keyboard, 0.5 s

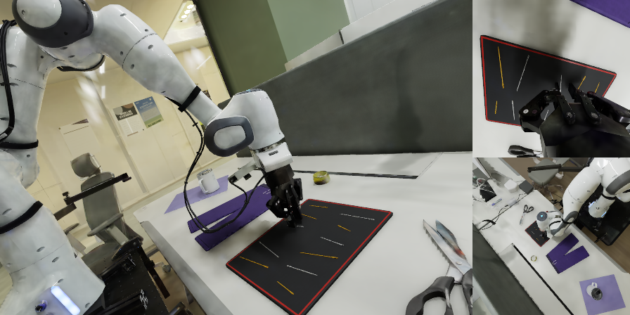R 35 328 586, 0 100 1, 68 -1 73, 30. Camera 353, -8 20 98, 93 37 0

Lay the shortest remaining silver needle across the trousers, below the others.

> f10 x1
